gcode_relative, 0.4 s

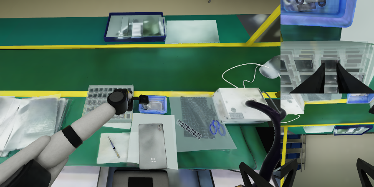R 279 -262 380, 79 -3 -61, 5 100 1, 89. L 537 60 51, 0 -1 -100, -100 -2 0, 17. Camera 298 -26 652, 47 3 -88, 1 -100 -3

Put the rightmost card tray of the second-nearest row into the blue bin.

T2 G91 G1 X-0.6 Y-1.0 Z-0.8 A0.1 B0.1 C0.0 S17.7
